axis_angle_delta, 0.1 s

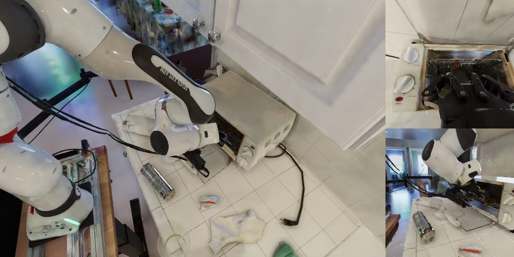R 615 33 114, 76 30 -58, -35 94 3, 41. Camera 327 -380 755, 23 57 -79, 93 -37 0

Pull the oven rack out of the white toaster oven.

position: 0.6 0.2 -0.9; rotation: 0.66 0.75 -0.11 0.2; gripper: 4.1
